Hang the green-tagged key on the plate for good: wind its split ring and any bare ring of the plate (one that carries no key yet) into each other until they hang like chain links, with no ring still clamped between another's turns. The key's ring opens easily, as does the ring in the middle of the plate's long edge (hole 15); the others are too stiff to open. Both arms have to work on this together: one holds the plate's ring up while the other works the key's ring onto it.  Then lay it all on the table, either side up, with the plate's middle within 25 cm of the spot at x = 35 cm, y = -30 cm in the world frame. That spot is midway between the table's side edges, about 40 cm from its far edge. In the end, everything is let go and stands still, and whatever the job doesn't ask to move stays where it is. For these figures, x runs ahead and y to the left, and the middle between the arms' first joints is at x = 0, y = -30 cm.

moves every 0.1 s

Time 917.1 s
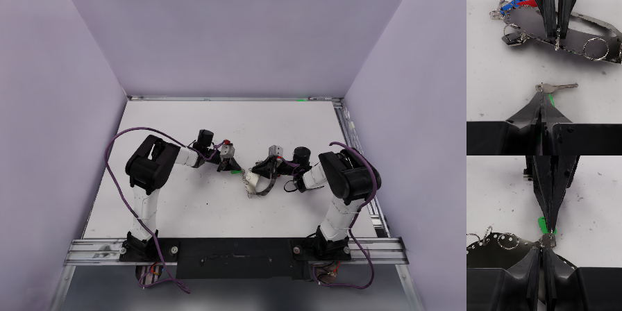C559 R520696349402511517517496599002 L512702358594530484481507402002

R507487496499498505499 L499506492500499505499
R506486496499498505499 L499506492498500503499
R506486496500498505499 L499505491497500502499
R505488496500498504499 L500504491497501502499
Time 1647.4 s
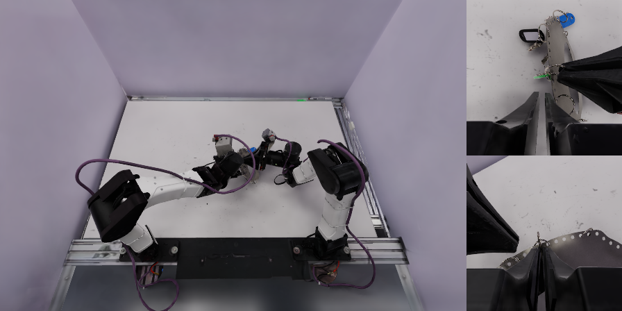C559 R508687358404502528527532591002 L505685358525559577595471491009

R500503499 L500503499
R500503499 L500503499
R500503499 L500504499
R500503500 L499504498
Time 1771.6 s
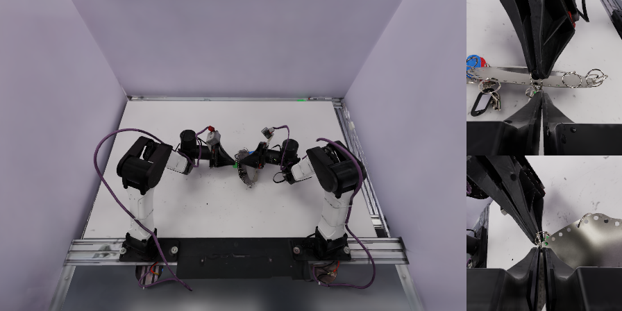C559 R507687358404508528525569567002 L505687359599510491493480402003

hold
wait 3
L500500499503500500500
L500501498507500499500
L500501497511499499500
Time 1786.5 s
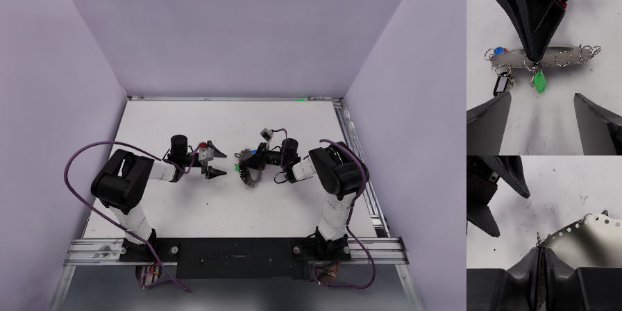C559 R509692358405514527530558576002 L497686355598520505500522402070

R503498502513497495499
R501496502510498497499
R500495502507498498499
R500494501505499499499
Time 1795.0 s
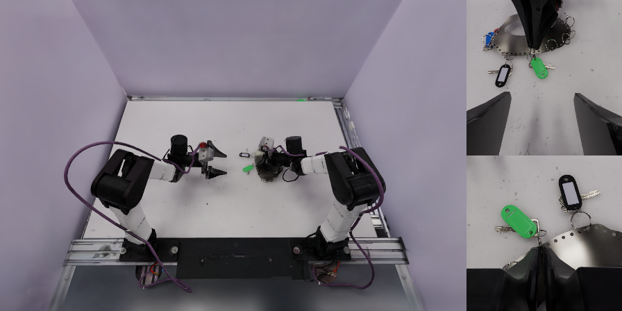C559 R526707361417547530533498594007 L497685355598520505500522403070

R500502500500500500506
hold
hold
hold
hold
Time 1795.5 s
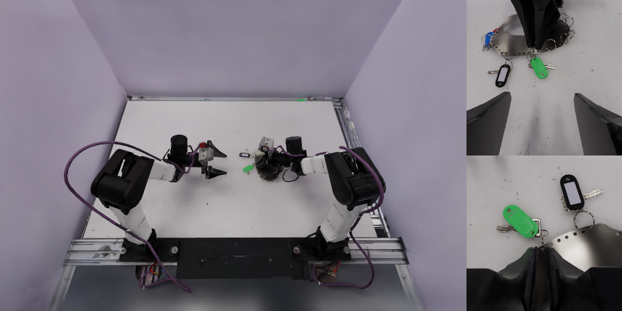C559 R526707361417547530533498594009 L497685355598520505500522403070

R500501501500500500512
R500501501500500500512
R500501501500500500509
hold
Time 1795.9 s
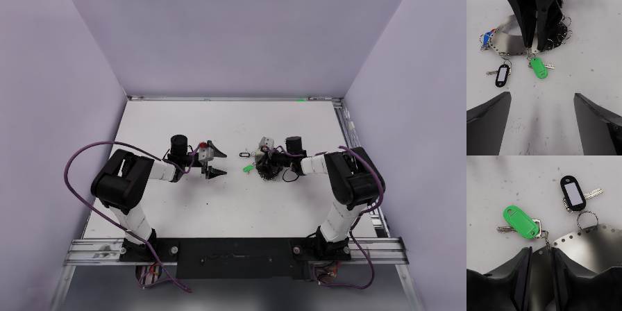C559 R526707361417546530533498594019 L497685355598520505500522403070

hold
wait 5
R504498499
R508494497
R511492496
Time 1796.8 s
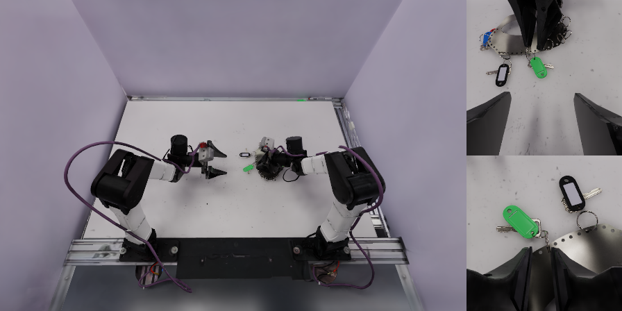C559 R527707362417546530533498594019 L497685355598520505500522403070

R513489494
R512483493499500500517
R510477492500499500517
R507472492501499501529
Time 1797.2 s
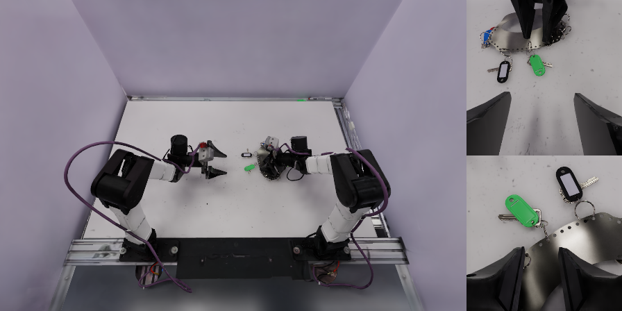C559 R531706361418549531535500594038 L497685355598520505500522403070

R505469494502498501518
R503467496503498502530
R503466496503497502518
R500469499504497503513
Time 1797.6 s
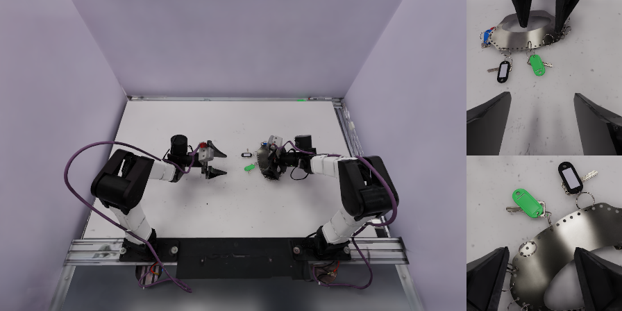C559 R534702358420551530536501593069 L497685355598520505500522403070

R497472502505497503500
R495476503505497504500
R494478504505497504500
R493477505506497504500
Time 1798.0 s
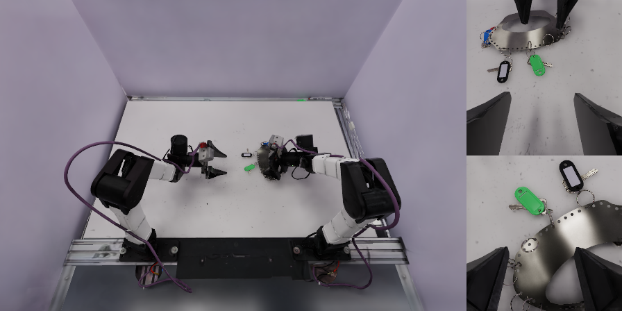C559 R535701357420551530536502593070 L497685355598520505500522403070

R493477505506497504500
R494479505506497504500
R495484504504498503500
R497493501
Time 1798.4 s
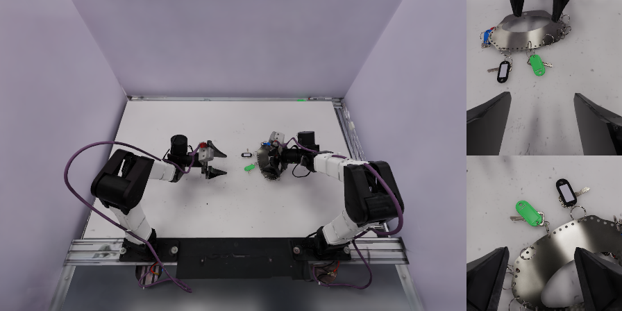C559 R533696359417547531534498594070 L497685355598520505500522403070

hold
R500502499
R500502499
R500502500
R500502499
R500502500
R501502500
R501502500
R501502500
R500502500
R505487498
R511472497
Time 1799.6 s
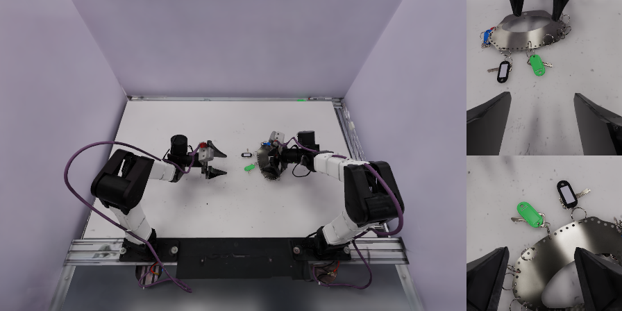C559 R533695359417547530534499594070 L497685355598520505500522403070

R522462495500500500512
R532457494502499500512
R538463488500498500520
R539471482497497500512
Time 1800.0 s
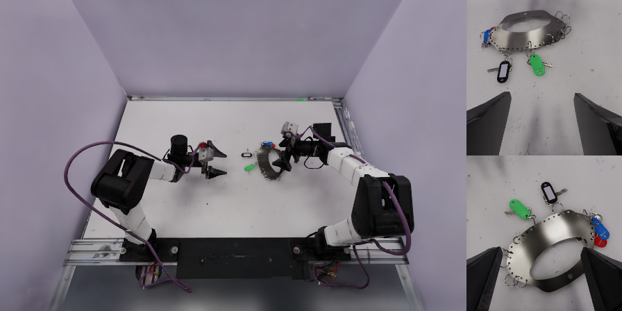C559 R542683360418546535536495593084 L497685355598520505500522403070

R524483481496496500509
R510492482496496501500
R499498484497495501500
R496499489498496502500
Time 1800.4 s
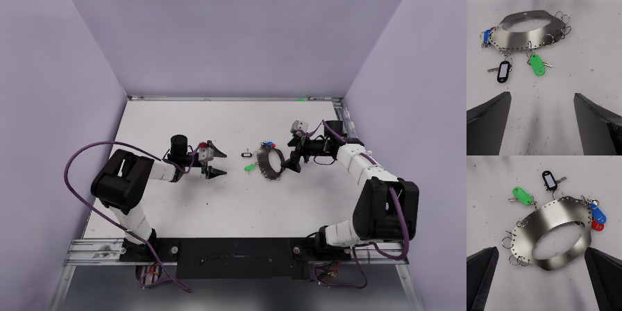C559 R549679357419548533536497593092 L497685355598520505500522403070

R497498493499497502500
R497497495
R498497497
R499498498
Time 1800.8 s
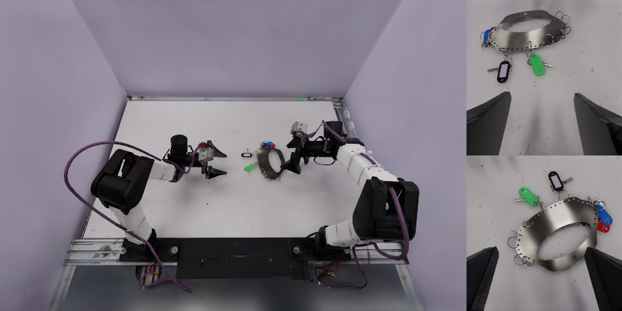C559 R549679356417547530534499594092 L497685355598520505500522403070

R499498500
hold
hold
hold
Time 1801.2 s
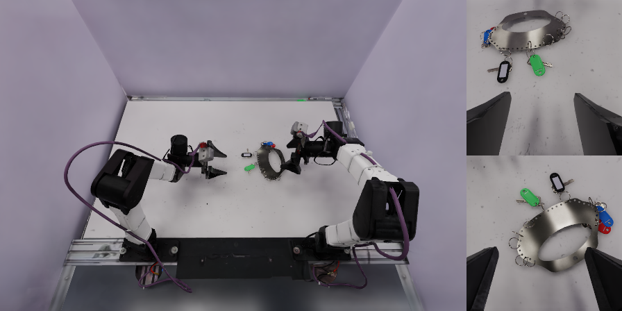C559 R548678355417547530533499594092 L497685355598520505500522403070

hold
hold
hold
hold
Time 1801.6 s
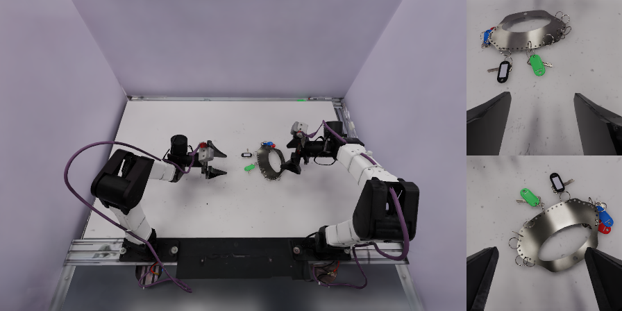C559 R548678355417547530533499594092 L497685355598520505500522403070

hold
hold
hold
hold
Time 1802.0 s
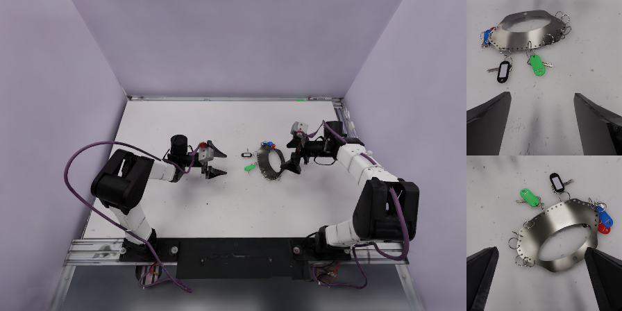C559 R548678356417547530533499594092 L497685355598520505500522403070

hold
hold
hold
